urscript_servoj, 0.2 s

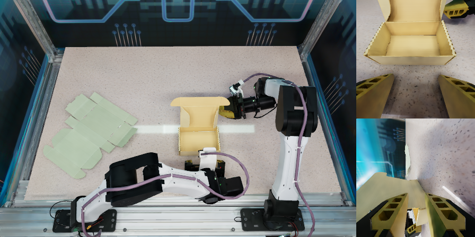R joints -3 133 89 -62 -72 -23, 389 -164 61, -5 96 -29, 11 -28 -95, 29. L joints -81 127 81 -35 -52 -77, 195 -89 20, 80 3 -60, 1 -100 -3, 83. Camera -163 7 951, 50 -1 -86, -1 -100 0
servoj([-0.0472, 2.3275, 1.5553, -1.0886, -1.2590, -0.3977]) # right
rq_move(175) # right
servoj([-1.4124, 2.2142, 1.4133, -0.6149, -0.9094, -1.3414]) # left
rq_move(27) # left

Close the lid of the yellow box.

servoj([-0.0257, 2.3408, 1.5719, -1.1915, -1.3105, -0.3735]) # right
rq_move(194) # right
servoj([-1.4029, 2.2155, 1.4141, -0.5754, -0.9400, -1.3172]) # left
rq_move(25) # left
